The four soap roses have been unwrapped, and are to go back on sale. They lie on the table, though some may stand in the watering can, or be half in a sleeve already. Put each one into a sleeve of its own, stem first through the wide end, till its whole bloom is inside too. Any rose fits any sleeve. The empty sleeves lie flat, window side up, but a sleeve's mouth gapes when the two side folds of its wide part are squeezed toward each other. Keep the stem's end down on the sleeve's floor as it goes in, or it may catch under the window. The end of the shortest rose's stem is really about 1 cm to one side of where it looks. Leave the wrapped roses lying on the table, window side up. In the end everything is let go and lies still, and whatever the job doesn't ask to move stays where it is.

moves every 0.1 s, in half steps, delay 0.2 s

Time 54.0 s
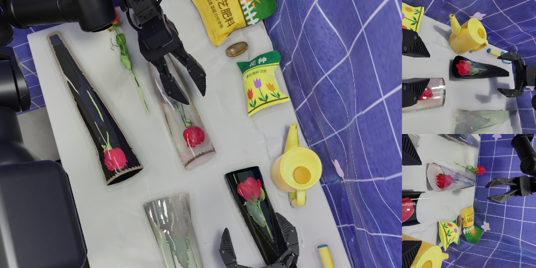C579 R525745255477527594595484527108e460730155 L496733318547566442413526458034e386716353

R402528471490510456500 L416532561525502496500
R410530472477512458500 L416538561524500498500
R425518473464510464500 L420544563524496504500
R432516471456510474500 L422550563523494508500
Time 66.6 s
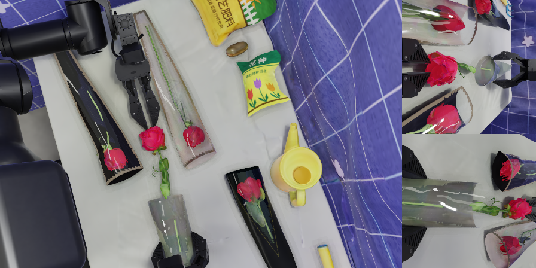C579 R487772239481579559595499531072e431723144 L470770307523549416404500473013e378725337

R498504499 L524494421497506497500
R498504499 L525494420499506497500
R498504499 L523494417
R498504499 L522492416499506497500
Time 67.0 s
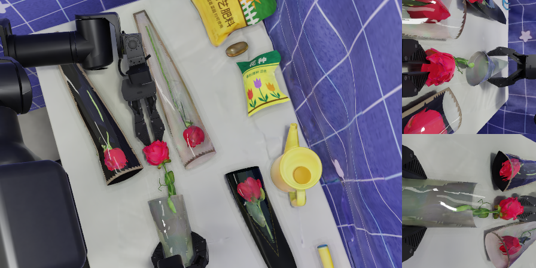C579 R487772239482579559595499531072e431723144 L473772294521548415403499476013e380727336

R498504499 L518492421499508497500
R498504499 L515492429498506499500
R498504499 L514492437
R498504499 L515492442
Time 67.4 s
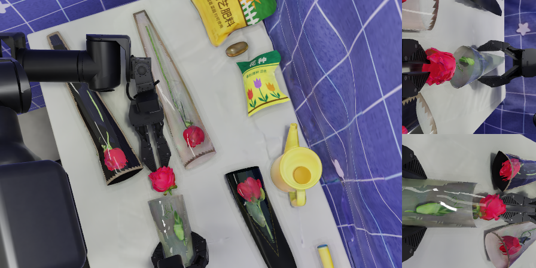C579 R487772239482579559595499531072e431723144 L476772278518548414402500480013e383730333

R498504499 L515488446
R498504499 L515484446499498497500
R498504499 L517486447499494497500
R498504499 L517492447
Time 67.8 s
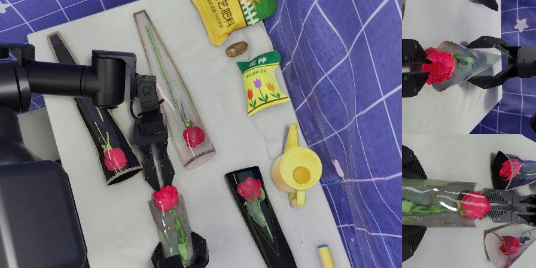C579 R487772239482579559595499531072e431723144 L478771267517547414402499480013e385733329

R498504499 L512496455500498500500
R498504499 L513494464
R498504499 L508492477
R498504499 L507494486
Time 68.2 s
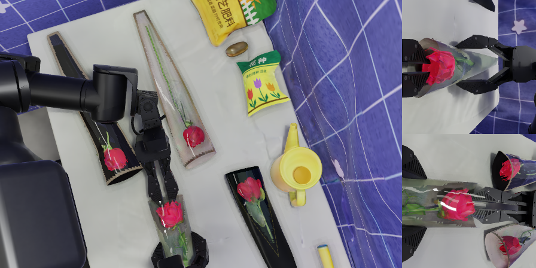C579 R487772239482579559595499531072e431723144 L481770258520547414403499477013e385735325

R498504499 L500492511
R498504499 L493490531
R498504499 L485486558503500499500
R498504499499502502490 L484484575506500500500
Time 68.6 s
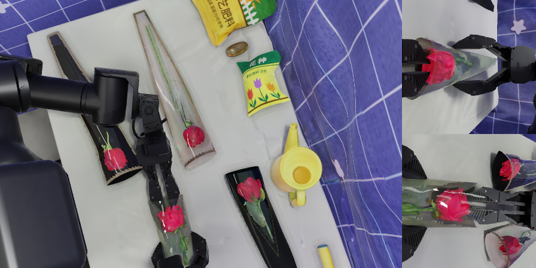C579 R487772239482579559595499531072e431723144 L481770257520547414403499477012e386735325

R498504499499502502504 L490468562513500500500
R498504499 L495458545520500503500
R498504499 L497456526516500502500
R498504499 L500464517513500500500
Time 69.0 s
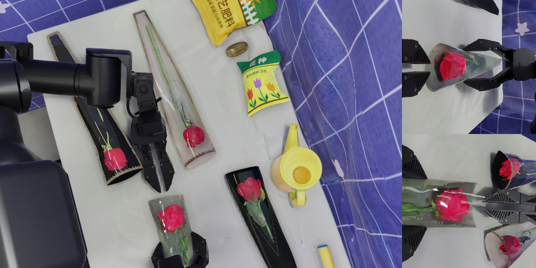C579 R487772239482579559595500530072e431723144 L478766269519553417403499477012e383732331

R498504499 L503482510506500500500
R498504499 L505490504
R498504499 L503496503
R498504499 L503496503
